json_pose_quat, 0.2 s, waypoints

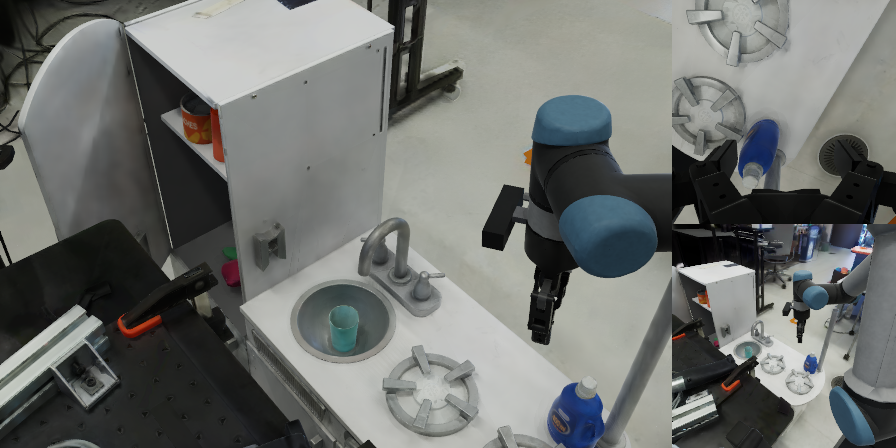R 440 -159 178, -12 -4 -99, 49 -87 -2, 77. Camera 118 403 914, 58 -41 -70, -58 -81 0
{"arm": {"position": [0.440, -0.159, 0.178], "rotation": [0.006, 0.966, 0.252, -0.063], "gripper": 0.077}}

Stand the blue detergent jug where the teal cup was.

{"arm": {"position": [0.372, -0.147, 0.152], "rotation": [0.037, 0.946, 0.299, -0.118], "gripper": 0.076}}
